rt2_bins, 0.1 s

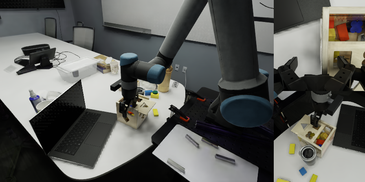R 397 201 126, -1 1 -100, 17 -98 -1, 85. Camera 15 612 613, 53 -65 -54, -77 -64 2

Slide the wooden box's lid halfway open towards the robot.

0 127 128 128 128 128 128 0
